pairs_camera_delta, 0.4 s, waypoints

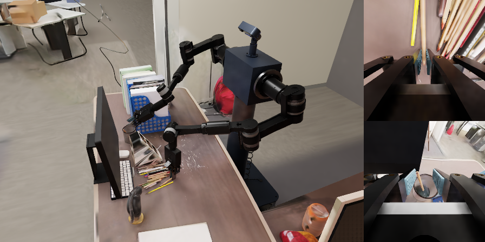R -340 13 1742, -78 41 47, 0 -75 66, 36. L -52 319 1550, -2 83 55, -67 -42 61, 9. Camera 1154, 0 -83 -56

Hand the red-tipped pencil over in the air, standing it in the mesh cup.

R: position x=+0 y=+0 z=+0 rotation rx=+0.0 ry=+0.0 rz=-0.1 grip=+2 | L: position x=+0 y=-1 z=-1 rotation rx=-0.1 ry=+0.0 rz=+0.1 grip=-9
